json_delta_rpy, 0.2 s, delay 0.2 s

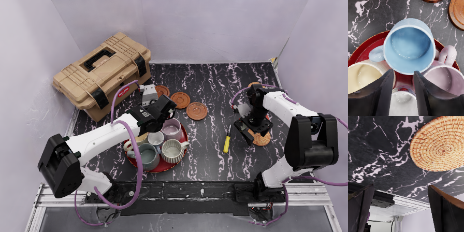R 220 -317 70, -10 -3 -99, 53 -85 -2, 77. L 290 134 150, 73 20 -65, 26 -97 0, 28. Camera -126 22 852, 51 2 -86, 0 -100 -3

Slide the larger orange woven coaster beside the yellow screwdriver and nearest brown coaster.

{"right": {"position": {"x": -4.5, "y": -21.9, "z": -6.8}, "rotation": {"roll": -0.8, "pitch": 0.7, "yaw": 2.8}, "grip": 0.86}}
